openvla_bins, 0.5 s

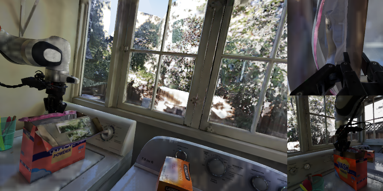R -399 106 623, -16 98 11, -87 -19 46, 24. Camera 429, 16 -98 -10

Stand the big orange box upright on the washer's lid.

134 75 118 129 128 127 81
